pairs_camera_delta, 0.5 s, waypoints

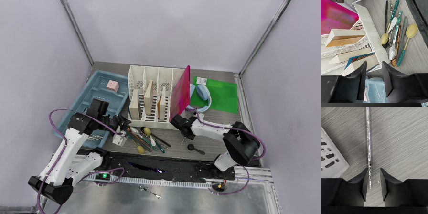R 175 158 1005, 33 4 94, 82 48 -31, 26. L -160 91 818, 74 26 62, -45 88 16, 32. Camera 978, 2 -51 -86

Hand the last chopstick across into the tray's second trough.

R: position x=-4 y=-2 z=+7 rotation rx=+0.2 ry=-1.2 rz=+0.0 grip=+1 | L: position x=+0 y=-1 z=+0 rotation rx=+0.3 ry=+0.0 rz=+0.2 grip=+1
